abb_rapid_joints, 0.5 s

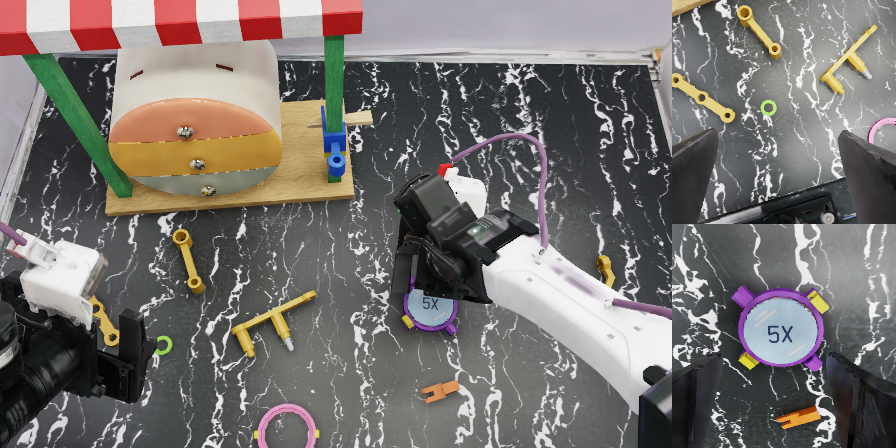R joints 35 97 66 -43 13 39, 290 -123 72, 38 -3 -93, -10 -100 -1, 78. L joints -11 33 55 -59 5 3, 168 258 229, 76 -23 -60, -28 -96 1, 89. Camera -7 10 853, 44 1 -90, 3 -100 0
T_ROB_R: MoveAbsJ [35.0,96.7,66.5,-43.0,13.1,39.4], vmax, fine, tool0;
T_ROB_R: g_MoveTo 78.3;
T_ROB_L: MoveAbsJ [-10.8,33.1,54.7,-59.4,5.0,3.1], vmax, fine, tool0;
T_ROB_L: g_MoveTo 89.0;

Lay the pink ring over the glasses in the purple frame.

T_ROB_R: g_MoveTo 78.0;
T_ROB_L: MoveAbsJ [-45.0,58.0,51.7,-60.2,-0.6,-21.3], vmax, fine, tool0;
T_ROB_L: g_MoveTo 89.4;
